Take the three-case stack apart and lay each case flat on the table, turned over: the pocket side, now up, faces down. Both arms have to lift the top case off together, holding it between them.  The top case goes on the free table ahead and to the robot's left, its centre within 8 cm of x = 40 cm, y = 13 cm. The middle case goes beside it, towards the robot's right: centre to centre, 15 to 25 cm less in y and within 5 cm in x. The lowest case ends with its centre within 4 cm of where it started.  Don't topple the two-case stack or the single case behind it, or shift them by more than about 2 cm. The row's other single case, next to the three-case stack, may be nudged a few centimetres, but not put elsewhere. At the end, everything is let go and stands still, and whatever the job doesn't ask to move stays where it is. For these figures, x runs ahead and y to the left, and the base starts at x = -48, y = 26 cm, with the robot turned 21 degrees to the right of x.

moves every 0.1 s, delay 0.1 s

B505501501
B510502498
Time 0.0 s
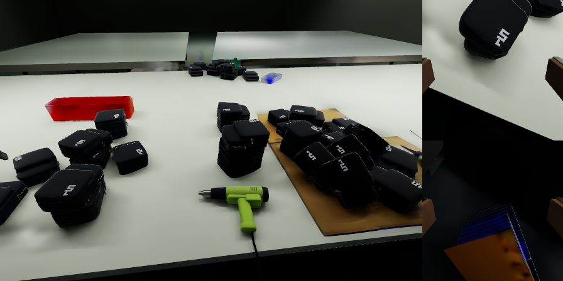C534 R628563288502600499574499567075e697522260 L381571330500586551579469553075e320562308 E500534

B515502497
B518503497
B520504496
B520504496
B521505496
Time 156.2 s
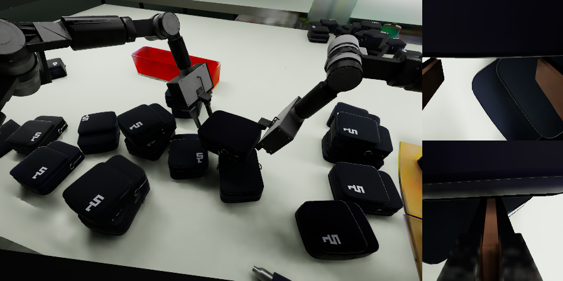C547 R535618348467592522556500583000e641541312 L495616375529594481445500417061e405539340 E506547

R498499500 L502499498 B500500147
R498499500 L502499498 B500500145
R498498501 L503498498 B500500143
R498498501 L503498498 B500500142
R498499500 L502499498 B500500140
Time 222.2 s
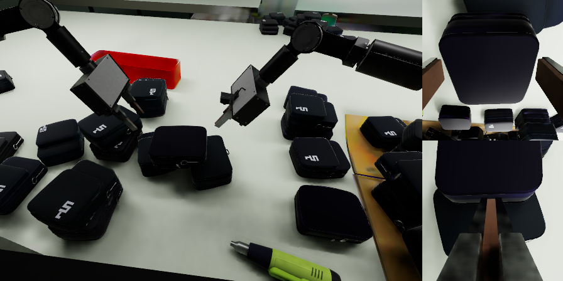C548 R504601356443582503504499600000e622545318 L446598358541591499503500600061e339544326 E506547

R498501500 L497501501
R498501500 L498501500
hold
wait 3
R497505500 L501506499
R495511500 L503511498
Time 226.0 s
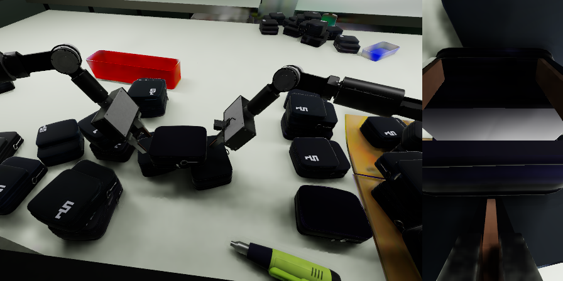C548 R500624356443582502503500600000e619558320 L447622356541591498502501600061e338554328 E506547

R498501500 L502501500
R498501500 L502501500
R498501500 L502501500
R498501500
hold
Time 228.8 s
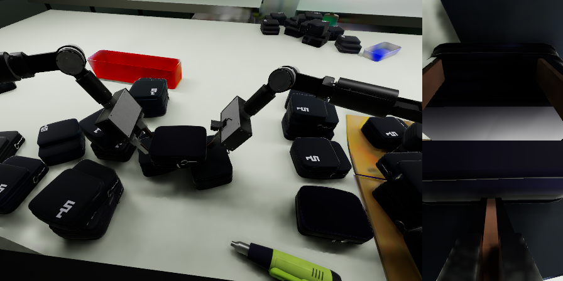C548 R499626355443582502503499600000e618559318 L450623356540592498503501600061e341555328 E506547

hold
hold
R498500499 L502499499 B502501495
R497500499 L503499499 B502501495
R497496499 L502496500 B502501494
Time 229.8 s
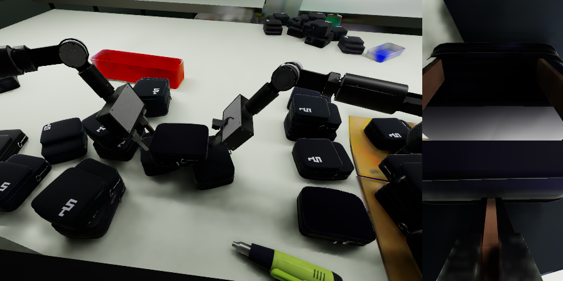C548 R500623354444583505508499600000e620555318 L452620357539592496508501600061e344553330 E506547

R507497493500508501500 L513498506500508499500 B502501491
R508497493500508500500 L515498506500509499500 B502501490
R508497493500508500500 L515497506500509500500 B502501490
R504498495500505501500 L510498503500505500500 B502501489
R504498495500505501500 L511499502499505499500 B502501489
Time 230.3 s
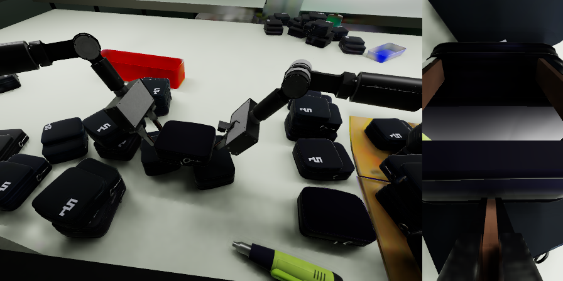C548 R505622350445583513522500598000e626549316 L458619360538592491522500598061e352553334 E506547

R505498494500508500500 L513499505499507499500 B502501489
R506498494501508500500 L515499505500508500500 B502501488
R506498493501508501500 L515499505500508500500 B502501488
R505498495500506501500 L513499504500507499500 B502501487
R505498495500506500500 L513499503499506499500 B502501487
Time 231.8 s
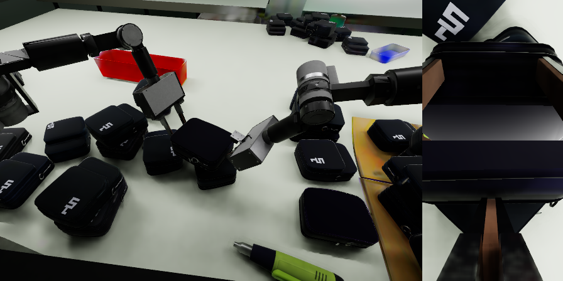C548 R514622342454583532557500582000e628531312 L474619368532592477556501583061e377555341 E506547

R501498498501503501500 L509499500500504500500 B502501482
R501498498500503501500 L508499500499504500500 B502501482
R500499499500503500500 L508499499499503499500 B502501482
R500499499501502500500 L507500499500502499500 B502501481
R500499499501502501500 L507500499500502499500 B502501481
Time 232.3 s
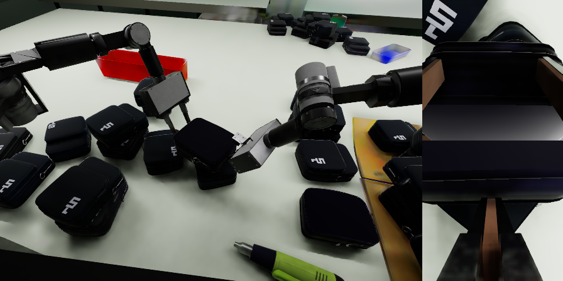C548 R515622340456583535562500579000e627528311 L477620369531592476561500579061e383555342 E506547

L506499499499502499500 B502501480
R499499499500502500500 L506499499499502500500 B502501480
L506500499 B502501479
R499499500500501501500 L505500498499502499500 B502501479
R500499500 L505499498 B502501479
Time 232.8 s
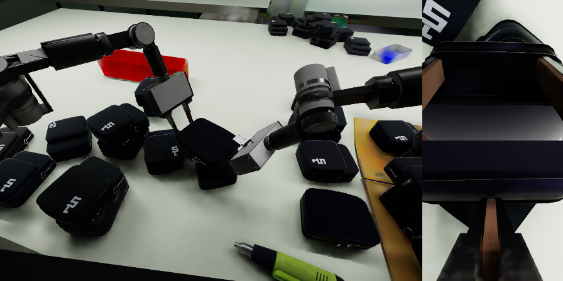C548 R516622339457583536564500576000e626527311 L478620370530592475564501577061e386555342 E506547

R500498500501502500500 L505499499500502500500 B502501478
L505499499 B502501478
R498499500 L504499498 B502501477
R499499500500501501500 L504499498499501499500 B502501477
L505499499 B502501476
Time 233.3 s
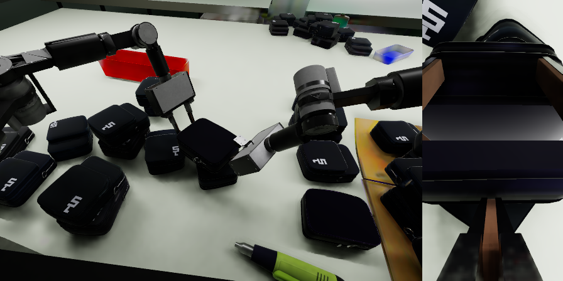C548 R516622339458583538566499575000e625526311 L480620370529592474565501576061e388555342 E506547

R499499500500501500500 L505499499499502499500 B502501476
R499499500501501500500 L505499498 B502501475
R499499500501501501500 L505500498 B502501475
L504500498500501500500 B502501475
R499498501500501500500 L504499498 B502501474
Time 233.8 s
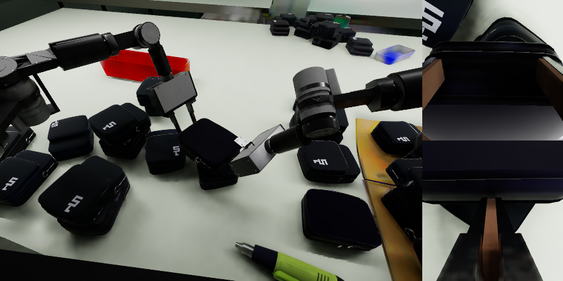C548 R517623338459582539568499573000e625526311 L481620371529592473567501574061e390556342 E506547

R499498501 L503498498 B502501474
R498498501 L502499498 B502501473
R498498501 L502499498 B502501473
R498498501 L502499498 B502501473
R498498501 L502499498 B502501472
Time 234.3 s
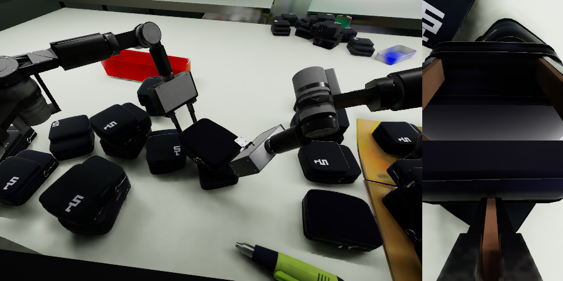C548 R517623338459583539568499573000e624526311 L481620371529592473568500574061e391556342 E506547

R498498501 L502499498 B502501472
R498499501 L502499498 B502501471
R498499501 L502499498 B502501471
R498498501 L502499498 B502501470
R499498501 L502499498 B502501470
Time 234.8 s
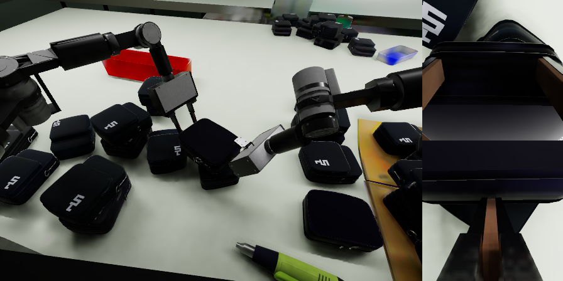C548 R517623338459583539568499573000e624526311 L481620371529592473568500574061e391556342 E506547

R499498501 L502499497 B502501469
R498498501 L502499497 B502501469
R498498501 L502499498 B502501469
R498498501 L502499498 B502501468
R498499501 L502499498 B502501468
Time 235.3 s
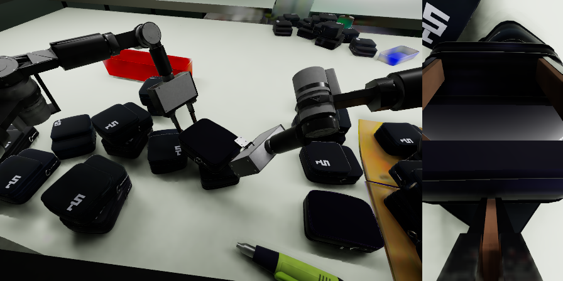C548 R517623338459583539568499573000e625526311 L481620371529592473568500574061e391556342 E506547

R498499501 L502499498 B502501467
R503500501501501501500 L508501498499502499500 B502501467
R507502501501502501500 L514503499 B502501466
R508503500500502501500 L516504498499502500500 B502501466
R508503500500502500500 L516503497499502500500 B502501466
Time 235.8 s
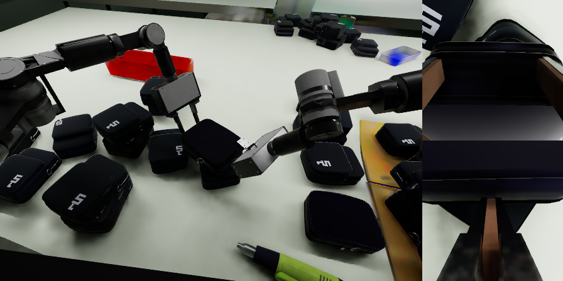C548 R519624338460582540570500572000e626526310 L484621371528592472569501572061e395556342 E506547

R508504500500502500500 L516504497500503499500 B502501465
R509504499500502501500 L516504497 B502501465
R506502500 L512502497499502500500 B502501464
R502501501 L508503497 B502501464
R500500500 L500500500500500500500 B500500500
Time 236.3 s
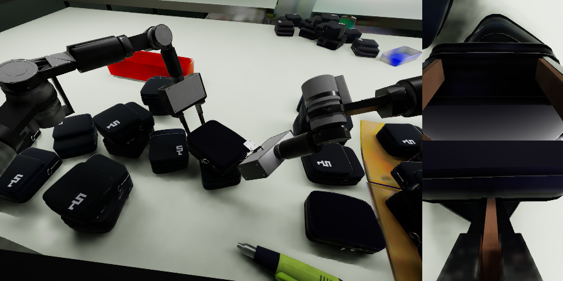C548 R523625338460582541572500570000e629527310 L488622373527592472571500570061e400557342 E506547

R500500500 L500500500 B500500500
hold
hold
hold
hold
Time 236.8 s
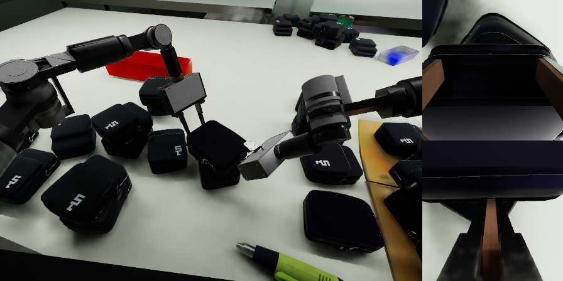C548 R523625338460582541572500570000e629527310 L487622373528592472571500571061e400557342 E506547

hold
hold
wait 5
R501497499 L499497501
R503494497 L497494503
R503490498 L497490503
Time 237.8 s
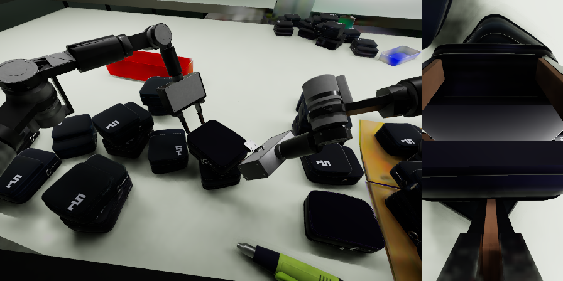C548 R523625337460582541572500569000e629526310 L487622373528592472571500571061e400557342 E506547

R502487499 L499487502
R501486499 L499486501
R501486499 L499486501
R500491499 L500491501
R501491499 L501491500
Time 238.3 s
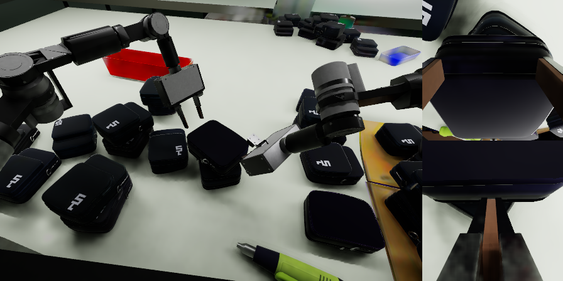C548 R524618337460582541572500569000e632522308 L486615374528592472571500570061e400554342 E506547

R502488498 L501488499
R502486498 L501486500
R502486498 L501486500
R502486498 L502486499
R502486498 L502486499
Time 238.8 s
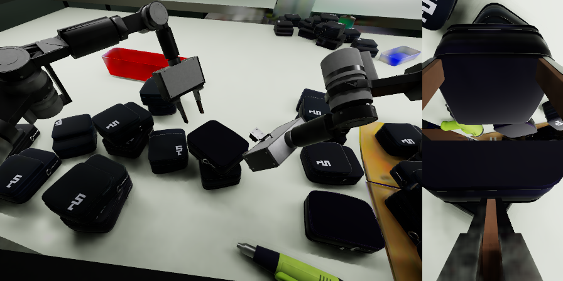C548 R525612336460582541572500569000e633519306 L487609374528592472571500570061e401550341 E506547

R501491499 L501491499
R502491499 L501491499
R503488498 L502488498
R503487497 L503486498
R503487497e503488492 L503486498
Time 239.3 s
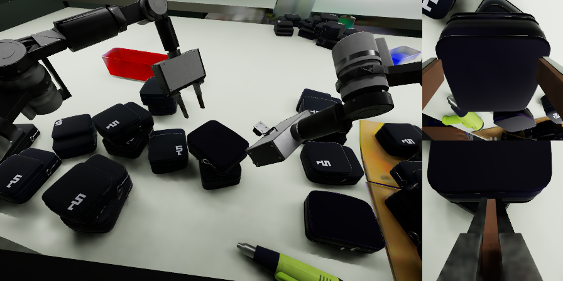C548 R526606334460582541572500569000e636516303 L488603373528592472571500570061e403547341 E506547

R503486497e503487492 L503487498
R503486498 L503487497
R502492499 L501492498
R501498500 L500498500
hold
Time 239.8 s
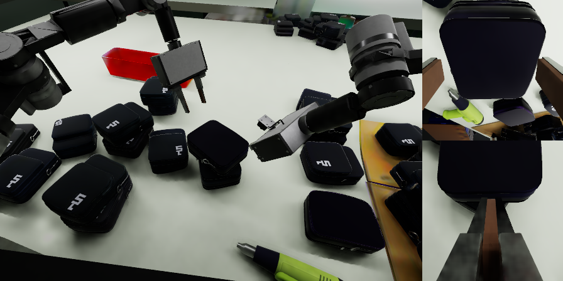C548 R528600333460582541572500569000e638512300 L489597372528592472571500570061e404544340 E506547

hold
B501500494
B502501489
B503501484
B503502481
B504502479
B505503478
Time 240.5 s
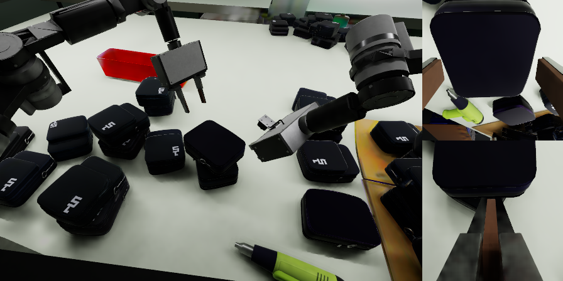C548 R528600333460582541572500569000e638512300 L489597372528592472571500570061e404544341 E506547

B505503478
B505503478
B505503478
B505503478
B505503479
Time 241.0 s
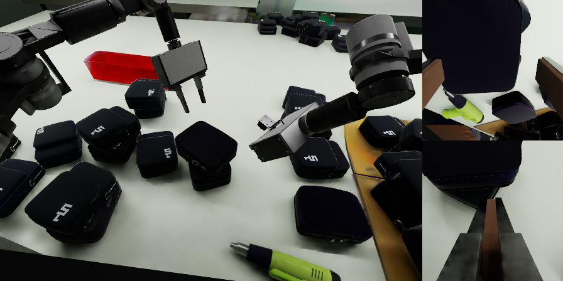C548 R527600335460582541572500570000e637511302 L488597373528592472571500571061e403543342 E506547

B505503478
B505503478
B505503478
B505503478
B505503478
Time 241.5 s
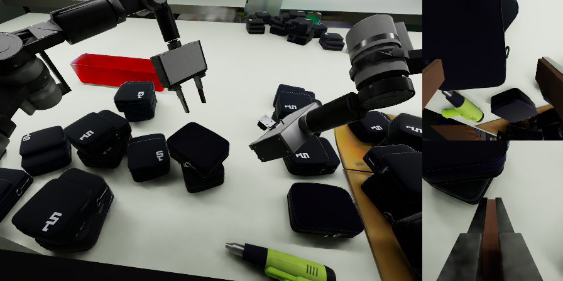C548 R528602334461582542573500568000e637514299 L490599373527592471572500569061e405546343 E506547

B505503479
B505503478
B505503478
B505503478
B505503478
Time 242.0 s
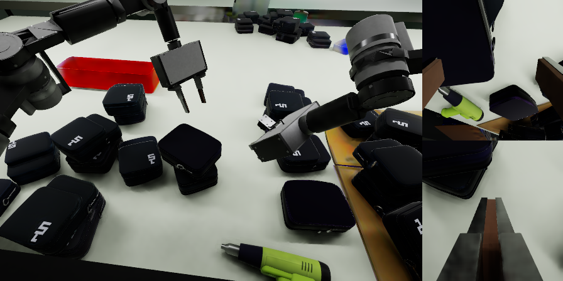C547 R524600341460582542573500569000e633511306 L485597379528592472572500570061e400544349 E506547

B505503478
B505503478
B505503478
B505503478
B505503478
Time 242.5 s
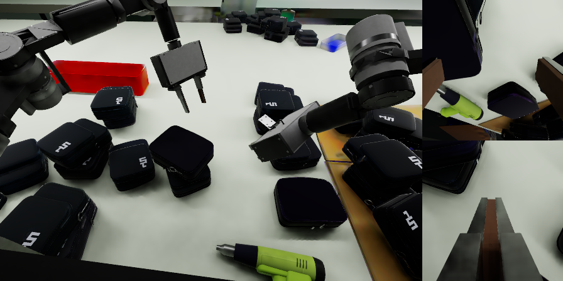C547 R524600341460582542573500569000e633511306 L485597379528592472572500570061e400544349 E506547

B505503478
B505503479
B505503479
B504503478
B504503478
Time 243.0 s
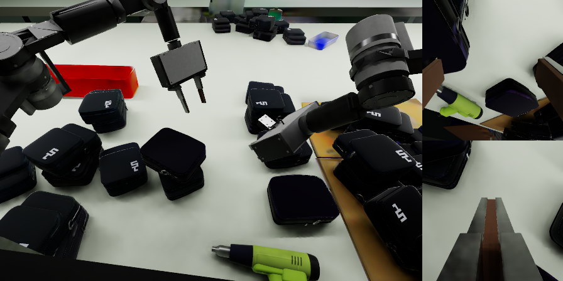C548 R525602338460582542573500569000e634513304 L486599377528592472572500570061e401546346 E506547

B504503478
B505503478
B505504478
B505504478
B505504478
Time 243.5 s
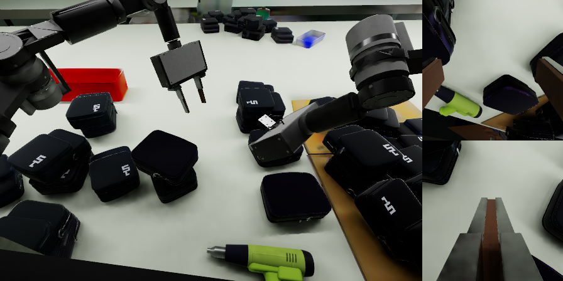C548 R525602338460582542573500569000e634513304 L486599377528592472572500570061e401546346 E506547

B505503478
B505503478
B505503479
B504503479
B504504479
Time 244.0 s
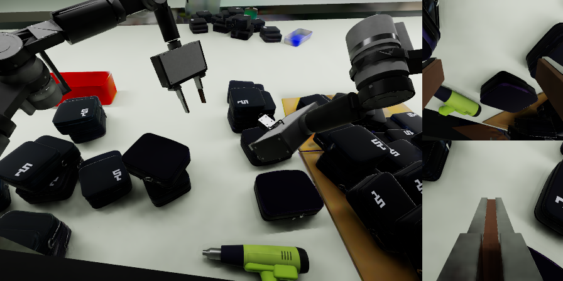C547 R530600338460582541572500569000e639511304 L491597376528592472571500570061e406544345 E506547

B504504478
B505504478
B505504478
B505503478
B504503478
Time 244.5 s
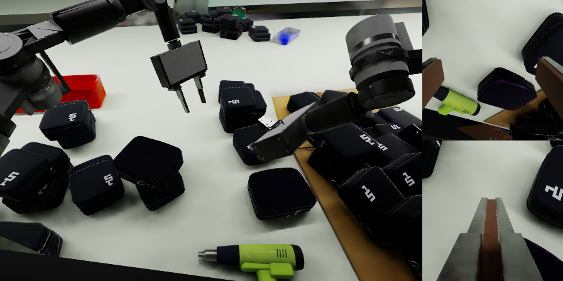C547 R529600338460582541572500570000e639511305 L490597376528592472571500571061e405544345 E506547

B503503489
B503503499
B502502509
B502502515
B502502518
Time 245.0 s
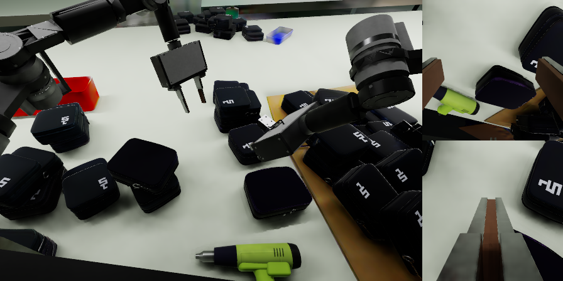C547 R526600340460582541572500569000e636511306 L487597378528592472571500570061e402544348 E506547

B501502519
B501502514
B501502509
hold
hold
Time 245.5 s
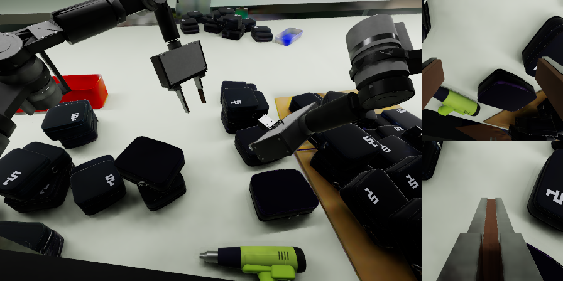C547 R523599333459582541571500570000e633510301 L484596371528592472570500571061e399542339 E506547

hold
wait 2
R495499499499499501500 L495499498
R491498498499498501500 L489498496500499500500
R490498498499497501500 L487498495500498500500
R492499499 L489498496500498500500
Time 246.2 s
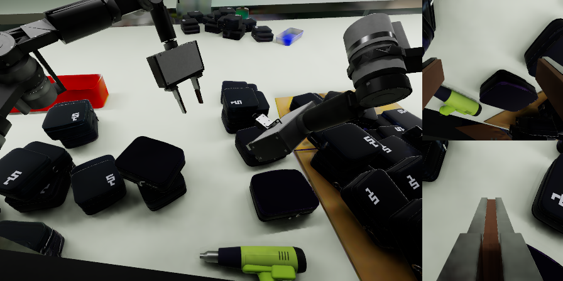C547 R521598333458582539570502572000e633511302 L481596370528592472569500572061e395542339 E506547

R492499499498498501500 L489498496500498500500
R491498498498498502500 L488498496500497500500
R491499498498498502500 L487498496
R490499499498497501500 L487498495500498500500
R490499499498498501500 L487499495500497500500
